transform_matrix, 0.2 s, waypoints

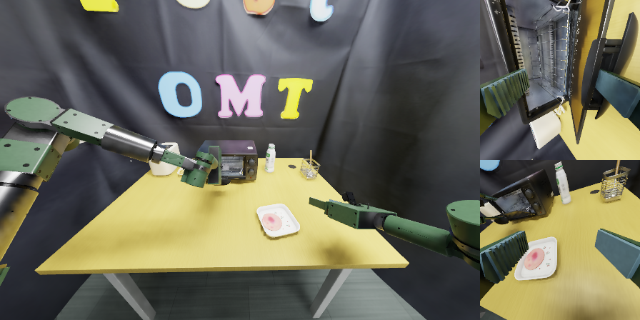R 484 -290 148, 85 31 -43, 20 -94 -28, 86. L 714 104 149, 79 0 -61, -61 -2 -79, 85. Base. Camera 129 1 491, 90 0 -44, 0 -100 0
right matrix: 0.488 0.198 0.850 0.484 -0.157 -0.938 0.309 -0.290 0.859 -0.284 -0.427 0.148; gripper: 0.086
left matrix: 0.008 -0.613 0.790 0.714 -1.000 -0.018 -0.004 0.104 0.016 -0.790 -0.613 0.149; gripper: 0.085
base: 0.000 0.000 0.000

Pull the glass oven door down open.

right matrix: 0.517 0.194 0.834 0.512 -0.213 -0.914 0.344 -0.267 0.829 -0.356 -0.431 0.113
left matrix: 0.001 -0.586 0.811 0.699 -1.000 -0.008 -0.004 0.104 0.009 -0.811 -0.586 0.113; gripper: 0.086
base: 0.000 0.000 0.001
